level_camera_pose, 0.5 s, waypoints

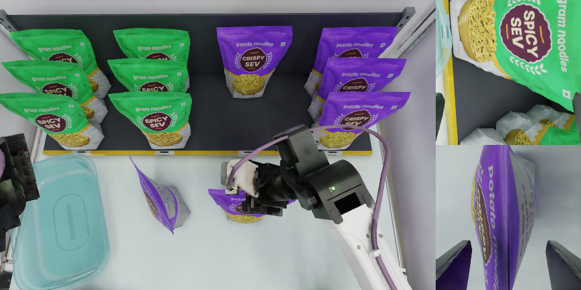R 73 648 105, -61 79 3, 4 -1 100, 48. L -415 573 167, -60 61 52, 1 -64 77, 85. Camera 902, -1 95 32, 100 1 0
R518662276439579503504499600048 L396643292440561552501436577085

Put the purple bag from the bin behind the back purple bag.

R518661275439579502504500600000
